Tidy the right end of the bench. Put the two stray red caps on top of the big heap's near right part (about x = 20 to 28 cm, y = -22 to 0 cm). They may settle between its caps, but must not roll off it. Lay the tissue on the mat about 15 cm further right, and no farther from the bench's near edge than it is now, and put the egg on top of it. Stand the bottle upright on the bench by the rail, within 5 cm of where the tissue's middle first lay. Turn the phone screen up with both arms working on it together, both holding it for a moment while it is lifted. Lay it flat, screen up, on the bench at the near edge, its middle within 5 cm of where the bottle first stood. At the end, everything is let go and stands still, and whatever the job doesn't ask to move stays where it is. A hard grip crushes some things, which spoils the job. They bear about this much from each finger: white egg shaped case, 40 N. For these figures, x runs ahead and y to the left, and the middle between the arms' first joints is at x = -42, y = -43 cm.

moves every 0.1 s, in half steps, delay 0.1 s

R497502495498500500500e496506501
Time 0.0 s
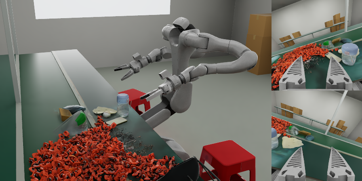C520 R468658774412537469457468584119e628623805 L511658648412536468478530593119e661596648

R490510480492500498500e486522507
R480524457482498496500e471546514
R470536435477496493500e451566521
R462546415475494491500e432584523
R456552395474490487500e411594525
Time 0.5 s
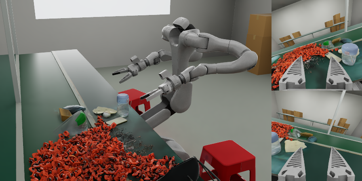C520 R463666762415536462454484587119e618633808 L511658648412536468478530593119e661596648

R452558384478486485500e389600526
R451562382485482483500e370596525
R450564386491482482500e354586523
R445562397499482484500e343572521
R443560417508480483500e335556517
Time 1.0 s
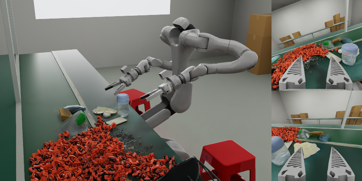C520 R453683733428544446442505581119e589653814 L511658648412536468478530593119e661596648

R439554441513482484500e334538515
R435544466517486487500e340520512
R435532489520490492500e355504511
R438522506522492494500e374494509
R444514515520494494500e394488507
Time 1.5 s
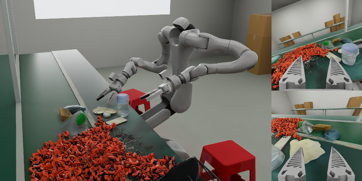C520 R439695725441560445433502574119e556659817 L511658648412536468478530593119e661596648

R453506519515496497500e420486504
R471500514510498500500e454490505
R491500506e479496502
hold
hold
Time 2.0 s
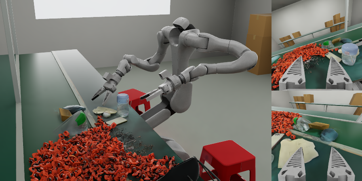C520 R433695728443564449432498573119e542657818 L511658648412536468478530593119e661596648

hold
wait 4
R500506500501494496460
R502510500503486495460
R500510502505482497460
R498506502504488499474
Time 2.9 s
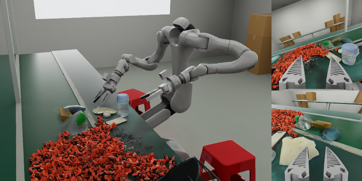C520 R435698727450568446426499567066e538655821 L511658648412536468478530593119e661596648

R494502501502488498482
R498504498503484496500e460468537
R494504501502484498500e455464540
R487498505502488500500
R491498502
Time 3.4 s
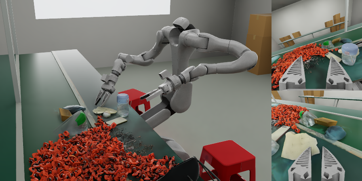C520 R435701728459571443419499558047e531649828 L511658648412536468478530593119e661596648

R496502497
R501506496
R498504498
R500508498
R500510498
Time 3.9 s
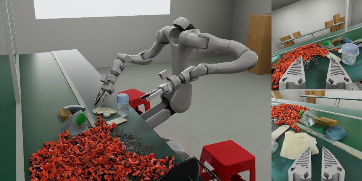C520 R434702728459570442418499558047e530648829 L511658648412536468478530593119e661596648

R500506498
R500508498
R500510498
R502508498
R500500500
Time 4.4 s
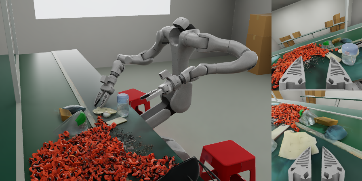C520 R434703727458570442418499558047e530648829 L511658648412536468478530593119e661596648

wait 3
R500502500
R500504500
R500504500500500500460
R500504500500500500460
R500504502500500500471
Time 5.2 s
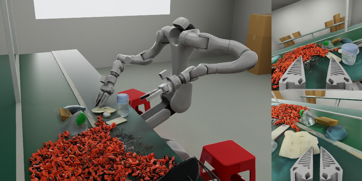C520 R433703728458570442418499558008e530648829 L511658648412536468478530593119e661596648

R507504497500500498493
R507502497500500500493
R505502497500500500493
R503490507
R499476514
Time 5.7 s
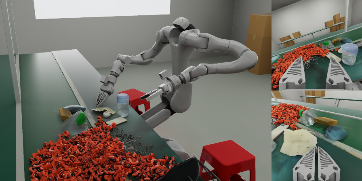C520 R434702727459570442418499557008e530648830 L511658648412536468478530593119e661596648

R489472533
R485474544
R487482544
R489484536
R490488518
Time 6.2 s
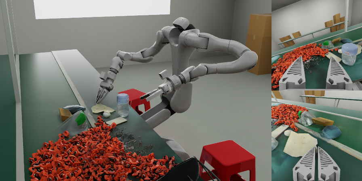C520 R432698736459571442418499558008e530645834 L511658648412536468478530593119e661596648

R493490505
R494492499
R494492499
R494492499
R494492499
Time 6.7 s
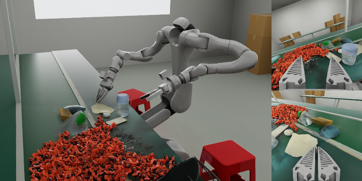C520 R432698737459571442418499557008e530644835 L511658648412536468478530593119e661596648

R494492501
R496496499
hold
hold
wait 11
R498500522
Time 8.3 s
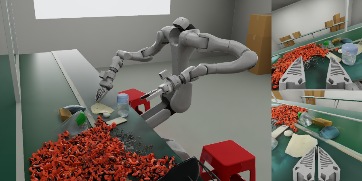C520 R431697737458570442418499558008e531643837 L511658648412536468478530593119e661596648

R497500544
R495502575
R498508589
R500512590
R503514584
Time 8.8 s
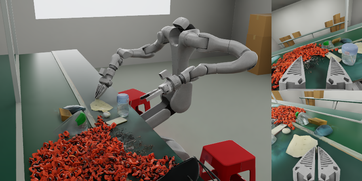C520 R429695753457569442418499558008e534638844 L511658648412536468478530593119e661596648

R501520567
R499528553
R496528540
R493526535
R496518522500500498540
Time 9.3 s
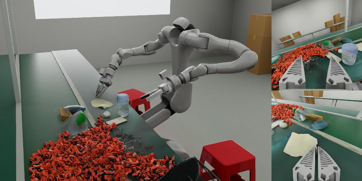C520 R427700765458570442418499558008e538634850 L511658648412536468478530593119e661596648

R502512509500500498540
R504506501500498500540
R504504499500498500518
R506506499500500498509
R506506499
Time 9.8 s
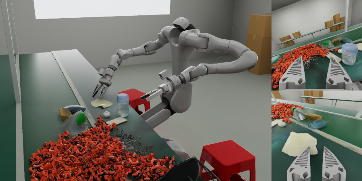C520 R426701766458569442418498558059e539634850 L511658648412536468478530593119e661596648

R506506501
R506504501
R504504501
R502502500
hold
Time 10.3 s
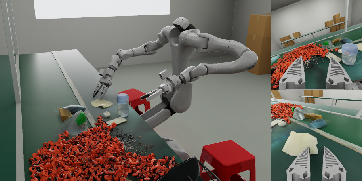C520 R427702767458570442418499558059e539634850 L511658648412536468478530593119e661596648

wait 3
R504474501
R508446502
R515440468502484500513
R530454433504468499513
R521462415504464503507
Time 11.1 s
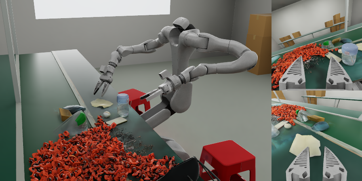C520 R433694759467571438412501548070e534631850 L511658648412536468478530593119e661596648

R509470414503464505500
R503472413501464506500
R493462413498466508500
R499464406499464506500
R504466399499462506500
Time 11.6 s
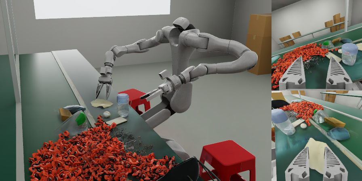C520 R440693738489574434402501518071e518630841 L511658648412536468478530593119e661596648

R505464387499458506500
R510466380499454506500
R512464370497454505500
R515466366497456505500
R520474371497468504500
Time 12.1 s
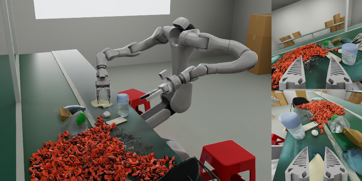C520 R447692711514575436402501480071e502632821 L511658648412536468478530593119e661596648

R520480380497478504500
R521492408497490504500e475488444
R516496430e482488468
R501494465
R497492487
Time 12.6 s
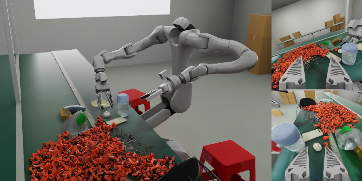C520 R452690691519575436404499471071e495631806 L511658648412536468478530593119e661596648

R496496499
R498498500
hold
R497520495500496500495
R497542493500494500495
R502546488500494502492
R506538483
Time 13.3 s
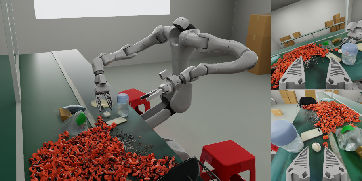C520 R451696690520575437405499469063e495631803 L511658648412536468478530593119e661596648

R508534479
R511528476e497498485
R509516484500496500495e495494493
R495496493500498502495
R497494495498498502492
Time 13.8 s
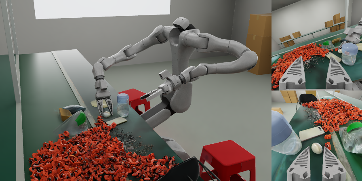C520 R452701686521575437405499468055e496632801 L511658648412536468478530593119e661596648

R500498498500498502492
R500498500500500502492
R500500500500500502492
R498502502500500500492
R500502500500500500492
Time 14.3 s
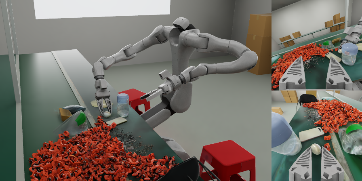C520 R452701686520575437406498467041e495632801 L511658648412536468478530593119e661596648

R500502500500500500492
R500502502500500500495
R500502502500500500506
hold
hold
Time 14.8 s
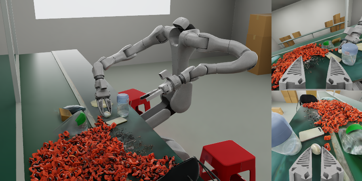C520 R452701686521575437406498467040e495631801 L511658648412536468478530593119e660597647

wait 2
R499476504 L477504503504504499460
R499450506 L452506507507508497460
R489440526500514500500 L427506508507514495460
R480446549500528500500 L414504509509516496482
R479478582502540500500 L411502508509516496490e426554450
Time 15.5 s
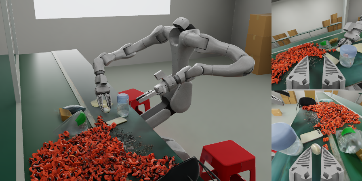C520 R450691690515574435403498476040e497630809 L500661651412542478486523596056e653603641

R480502598502548500500 L409498508507516495500
R484516611502552498500 L407496506507516497500
R489520614503552496500 L407498508509516498500
R494524611505550495500 L407500506509514496500
R497526604505546495500 L409498504507514497500
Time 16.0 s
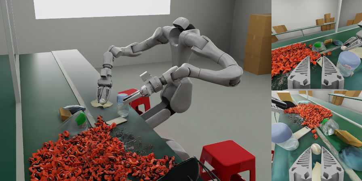C520 R442688715484574434402497521040e510634829 L479665655413548495501512599056e633609629

R497524597503544496500 L414492501504514499500
R499524594503544496500 L418490500506512499500
R501528596503546495500e569520534 L423486499506510499500
R501530594501546494500e568520528 L427482497506510501500
R497544575502530498500 L429480498506510501500e441514488
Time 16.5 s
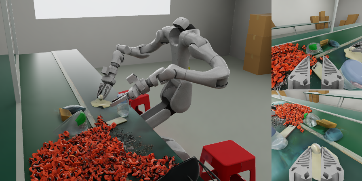C520 R436689739459574447420498560040e524639838 L462668658415552508512505599056e613608621

R507562544503514496500 L431484498506508499500e442524492
R502548519 L437486497506508499500
R499534506e511494515 L440484496506508501500
R502518498498500500526e505490513 L464488495
R500504502500500502526 L485488495
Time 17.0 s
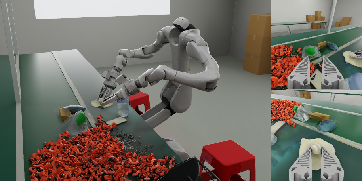C520 R437700745457575450424499564050e531640841 L449667659417553517519499598056e602611620

R502500500500500502516 L496496497
hold
hold
R496496499
R498496500
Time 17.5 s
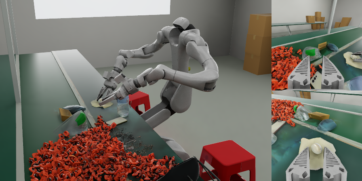C520 R438701745457575450424499564065e532639842 L449666658416552517519499598056e600611619

hold
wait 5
R506480509 L499512504495510493500
R515458517 L498522508490520488500
R547446512500496498500 L490518500487526485500
R571440500498490498500 L488518500485530483500
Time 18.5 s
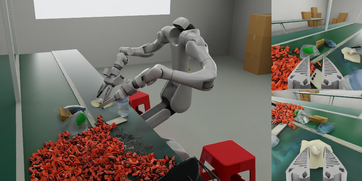C520 R439691746455573449424498564065e533637845 L450673661424561524532502595056e594609618

R590452469498484500540e518474530 L484512497485530483500
R601470445496482501540e514482521 L482508498487530485500
R596468432493480503537 L480510500487532485500
R594466431493480503518 L480512500485532483500
R592462431493482503509 L479510502485534483500
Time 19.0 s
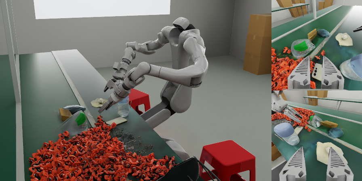C520 R461679734462570439415499553118e536634849 L450684662447577535559504581056e576602618

R596466430493482503500 L477510503485536483500
R594464427493480503500e487498495 L474508505485538483500
R592462427493480503500e475496493 L474508509485538483500
R561460423493480505500 L473502511488530487500
R536464415493480507500 L477498512493522493500
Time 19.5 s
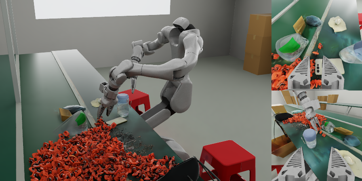C520 R483671715471565430407500538119e532635846 L449692662474590536581499559056e555595623

R502470429493486507500 L486496509496512497500
R483478445495492505500 L491494506
R488490471e468500479 L495496503
R494494491e480492496 Le498490500
L497498504e498490500
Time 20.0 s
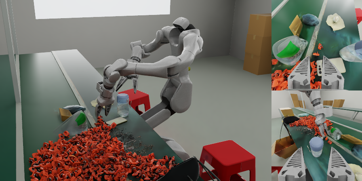C520 R482667704474562426405499532119e524638839 L448693663478591536584499555056e548593626

L494492501
hold
hold
hold
R502502498
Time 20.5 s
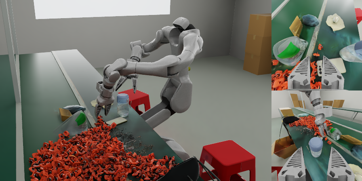C520 R482667704474562426405498532119e524637839 L448692663477591536584499555056e548592626

hold
hold
hold
L495516503502508500500
L491530504502516500500
L492536509500512500500
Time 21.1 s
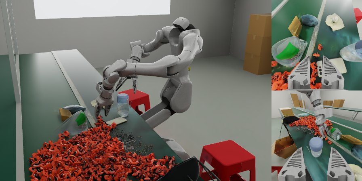C520 R482667704474562426405499531119e524637839 L447694664479590538586499550056e547593627

L493534513
L495538513
L496540511
L498526508500500500495e488498508
L502512502500500500495e493492503
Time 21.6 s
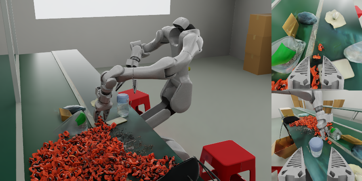C520 R482667704475562426405499531119e524638839 L446703667480590538587498549054e543595630

L495492495500500502492
L498496500500500500492
L500498502500500500492
L500500502500500500492
L500500500500500500492
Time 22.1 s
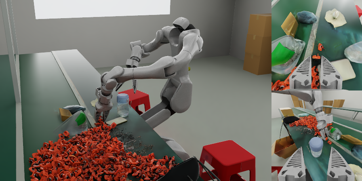C520 R482667704475562426405499531119e524638839 L445702667479590538587499549037e543594631

L500500498500500500492
L500500500500500500492
L500500500500500500492
L500500500500500500495
L500500500500500500506
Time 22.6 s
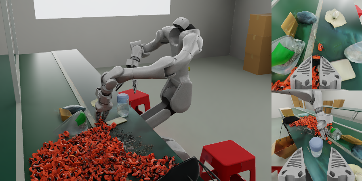C520 R482667704475562426405499531119e524638839 L445702667479590538587499549033e543594631

hold
hold
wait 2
L500474498
L500448498
L501416484500498500500
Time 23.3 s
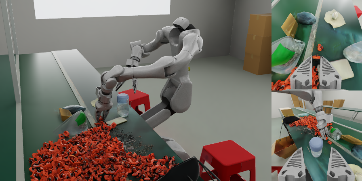C520 R482667704475562426405499531119e524638839 L445697667480590538588499548033e544592629

L504396470500494500500
L507424426500486502500
L510464392502478502500
L518496373502474500500
L520506373504476501500
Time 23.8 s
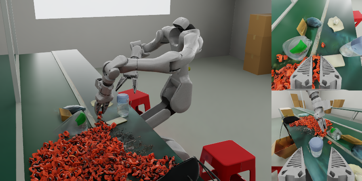C520 R482667704475562426405499531119e524638839 L447683648474590536581500559033e551586624

L521510376504476501500
L521510378504476503500e527490487
L517514395502482502500e514492493
L507510404500486502500
L503518433500492500500
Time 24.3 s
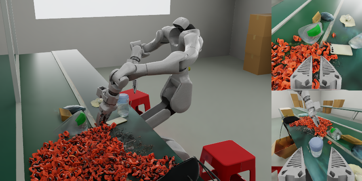C520 R482667704475562426405499531119e524638839 L451686620466588533569499573033e556585621

L502528451
L500520478
L501510496
L502504502
L502504500
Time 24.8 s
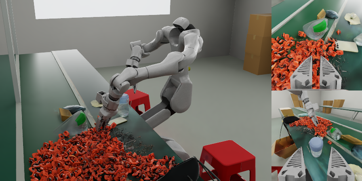C520 R482667704475562426405499531119e524638839 L451689614466588532568499573033e553586622

L502504500
L502504500
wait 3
L502506500
L502510500
L500512500
L498510500
L498510500
L498510500
